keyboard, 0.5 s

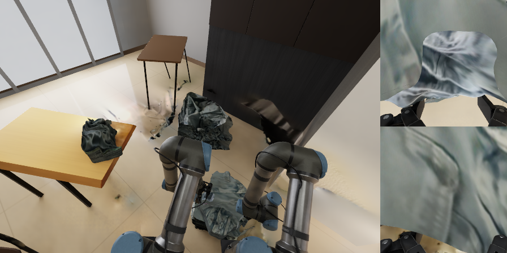R 439 1242 386, -23 97 9, 62 8 78, 88. L 126 1255 490, 22 97 -10, -36 -1 -93, 87. Camera 1515, 2 72 70, 100 -3 0

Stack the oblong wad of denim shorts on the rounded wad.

R> d4 f10 s3 L> d4 f10 s4
